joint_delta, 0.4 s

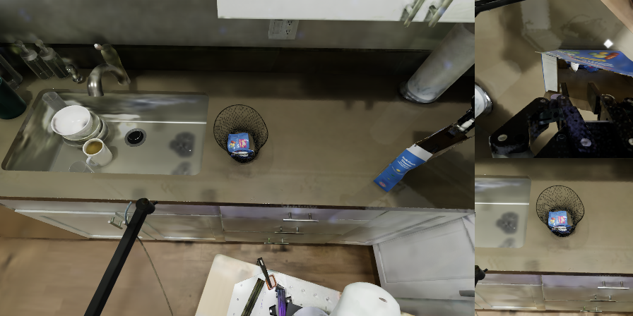R joints 85 -49 -82 -106 -55 101 -40, 576 -212 251, 14 -11 -98, -81 56 -17, 29. Camera 41 236 813, 45 14 -88, 29 -96 0

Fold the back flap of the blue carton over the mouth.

R469502520461485530529501
